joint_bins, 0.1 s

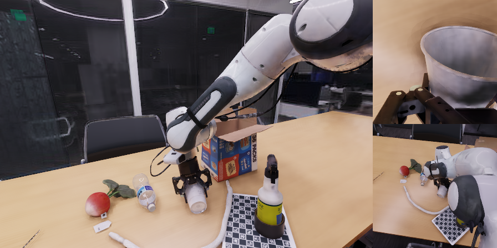R joints 4 44 16 -97 -16 123 -136, 572 179 29, -22 -13 -97, -26 -95 18, 75. Camera 56 434 501, 88 -38 -29, -40 -92 -2

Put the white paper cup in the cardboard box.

128 128 128 128 128 128 128 217
